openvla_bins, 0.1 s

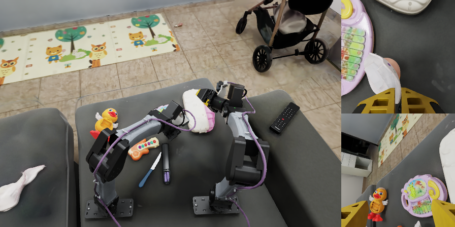R 146 -79 909, -66 -34 67, 54 39 74, 63. L 12 90 949, 24 27 93, 59 72 -37, 2. Camera 935, 1 -54 -84

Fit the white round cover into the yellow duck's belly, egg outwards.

119 131 129 121 116 129 171 125 123 128 128 136 118 0
